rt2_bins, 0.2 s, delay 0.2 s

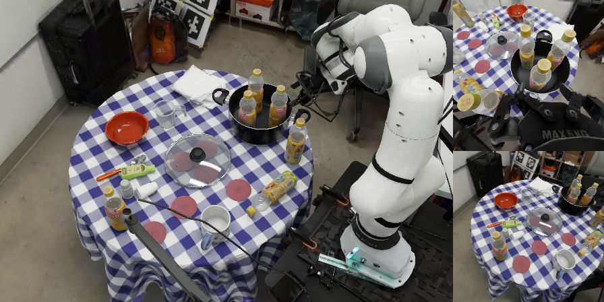R 477 -287 182, 57 33 -75, 50 -87 -1, 84. Camera -29 715 1276, 38 -48 -79, -78 -63 0

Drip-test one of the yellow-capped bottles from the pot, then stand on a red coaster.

0 129 128 126 128 129 128 0
